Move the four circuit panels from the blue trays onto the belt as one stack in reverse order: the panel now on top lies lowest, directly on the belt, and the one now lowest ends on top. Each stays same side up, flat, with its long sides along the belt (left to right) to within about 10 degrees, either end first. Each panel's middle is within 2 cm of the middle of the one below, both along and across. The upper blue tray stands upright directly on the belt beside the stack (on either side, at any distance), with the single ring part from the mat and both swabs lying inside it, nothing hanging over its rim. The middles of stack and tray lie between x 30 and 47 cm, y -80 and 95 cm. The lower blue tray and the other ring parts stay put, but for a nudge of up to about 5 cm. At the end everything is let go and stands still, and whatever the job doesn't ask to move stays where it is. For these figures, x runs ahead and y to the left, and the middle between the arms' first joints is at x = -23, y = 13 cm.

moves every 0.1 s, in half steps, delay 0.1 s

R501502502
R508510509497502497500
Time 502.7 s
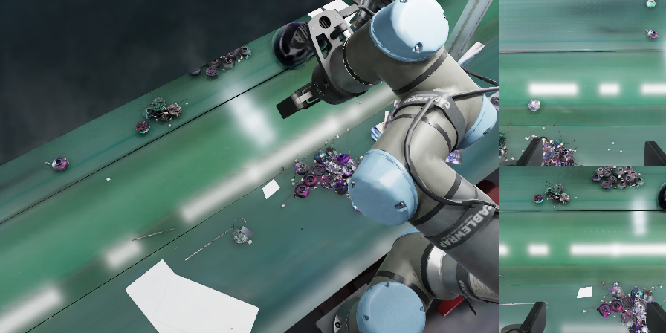C560 R525650374472587540582501557087 L369649268472586542583500555088

R517522519491504495500
R528536531484506494500
R541546539480508493500
R553556547476512495500
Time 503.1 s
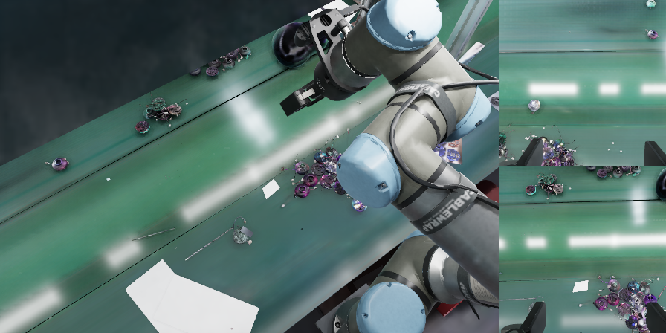C560 R529655378476591535584502554087 L369649268472586542583500555088

R566564553474514496500
R579572558470516500500
R596578562467518503500
R610584560465520508500
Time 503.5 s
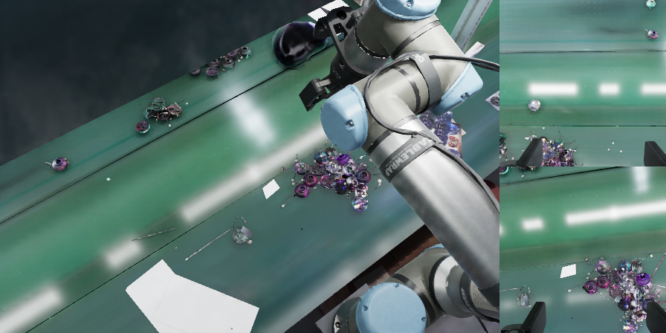C560 R541668388480596520589509545087 L369649268472586542583500555088

R626588555465522515500
R638590550467526520500
R651592543470528528500
R659590533475530532500
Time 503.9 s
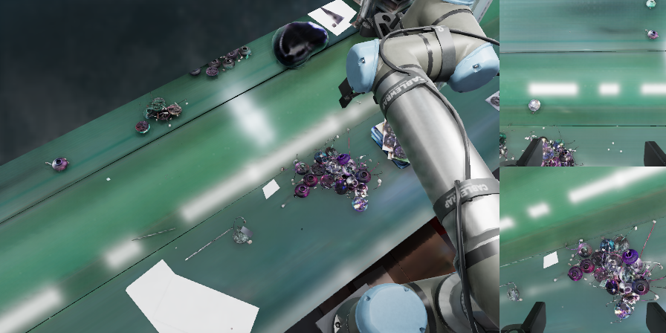C560 R561682397474596503592524530087 L369649268472586542583500555088

R665590521479532537500
R670586511485536537500
R670584497490536537500
R668580486496536536500
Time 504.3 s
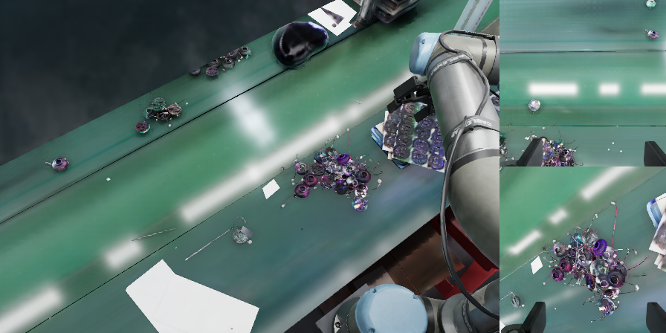C560 R595701401450587498587550503087 L369649268472586542583500555088

R659574476500536537500
R650568469503536533500
R635560465505534528500
R616552462508530523500
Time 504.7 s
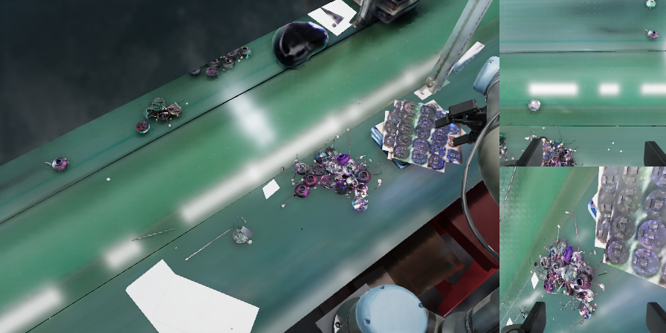C560 R621713397434575510574566486087 L369649268472586542583500555088

R594542465508524518500
R569532473505518513500
R543520484503510507500
R518508492502504504500
